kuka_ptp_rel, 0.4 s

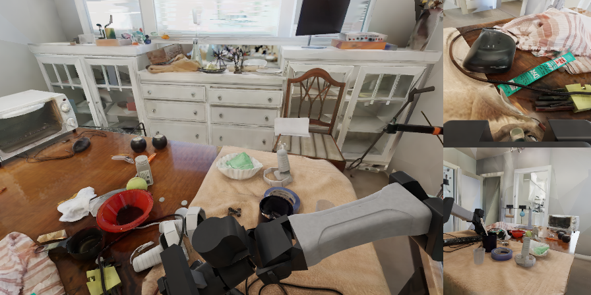R joints 37 162 142 -8 -15 -20, 559 450 22, 54 72 -45, 84 -50 20, 16. Camera 380 542 489, 45 -73 -51, -85 -52 0

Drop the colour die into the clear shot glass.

PTP_REL {A1 -0.02, A2 -9.77, A3 -7.03, A4 2.44, A5 0.49, A6 0.54}
GRIP(0.0)
